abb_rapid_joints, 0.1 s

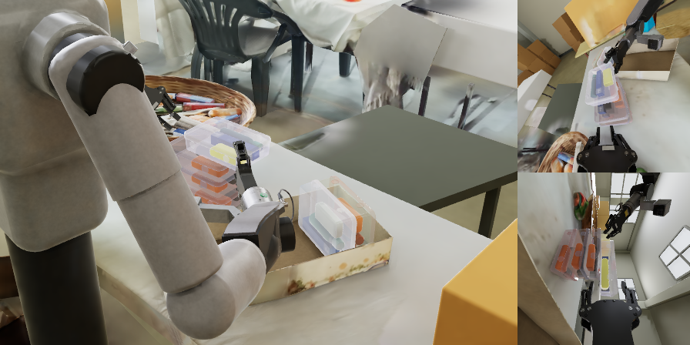R joints 7 31 -42 -82 -73 -27 -25, 405 30 142, 47 88 0, 0 0 100, 65. L joints 15 56 -1 -100 -3 -12 -51, 397 259 151, 45 -64 -63, -87 -15 -47, 23. Camera -326 -899 818, 55 66 -51, 76 -64 0
T_ROB_R: MoveAbsJ [6.7,31.1,-42.1,-81.9,-73.0,-27.0,-25.1], vmax, fine, tool0;
T_ROB_R: g_MoveTo 64.8;
T_ROB_L: MoveAbsJ [15.5,56.5,-0.6,-99.7,-3.0,-12.3,-51.4], vmax, fine, tool0;
T_ROB_L: g_MoveTo 23.3;

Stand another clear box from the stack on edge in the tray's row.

T_ROB_R: MoveAbsJ [7.7,29.8,-42.5,-81.2,-73.3,-26.7,-23.8], vmax, fine, tool0;
T_ROB_R: g_MoveTo 24.9;
T_ROB_L: g_MoveTo 23.1;
